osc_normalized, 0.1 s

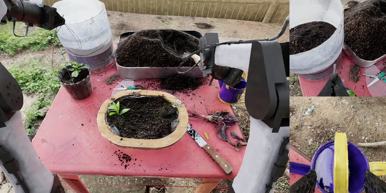R 456 -332 127, 35 -74 -57, -84 -52 15, 56. L 512 299 319, 76 -37 -53, -45 -89 -2, 2. Camera -75 -5 574, 68 2 -73, 3 -100 -1

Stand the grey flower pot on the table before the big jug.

[0.000, 0.000, -0.003, 0.000, 0.000, 0.000, 0.73, -0.003, 0.007, -0.004, 0.003, 0.001, 0.006, 0.08]
